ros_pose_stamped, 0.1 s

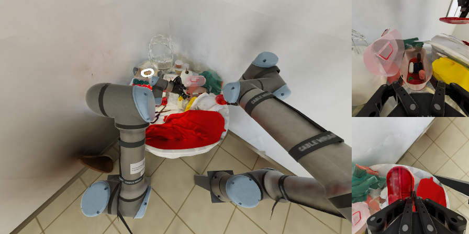R 464 -377 191, 4 -1 -100, -100 -2 -4, 5. L 662 -150 52, 7 -86 -51, -100 -9 1, 80. Camera 78 -5 762, 46 -4 -89, -3 -100 3
right_pose: {position: {x: 0.4643, y: -0.3767, z: 0.1909}, orientation: {x: -0.715, y: 0.699, z: -0.017, w: 0.009}}
right_gripper: {position: 0.0051}
left_pose: {position: {x: 0.6617, y: -0.1503, z: 0.0519}, orientation: {x: 0.643, y: -0.584, z: 0.361, w: 0.339}}
left_gripper: {position: 0.0798}

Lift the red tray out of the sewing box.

right_pose: {position: {x: 0.4641, y: -0.3770, z: 0.1908}, orientation: {x: -0.715, y: 0.699, z: -0.017, w: 0.009}}
right_gripper: {position: 0.0000}
left_pose: {position: {x: 0.6590, y: -0.1218, z: 0.0816}, orientation: {x: 0.643, y: -0.584, z: 0.361, w: 0.339}}
left_gripper: {position: 0.0623}
